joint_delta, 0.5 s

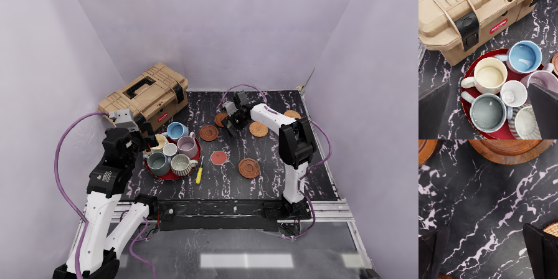R joints 25 118 92 -40 -8 -17, 408 -102 56, 30 29 -91, 69 -72 0, 87. L joints -12 38 57 -41 -20 -11, 235 304 287, 92 15 -36, 18 -98 5, 92. Camera -126 23 852, 51 2 -86, 0 -100 -3

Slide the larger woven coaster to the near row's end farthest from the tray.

R375747932186498334497
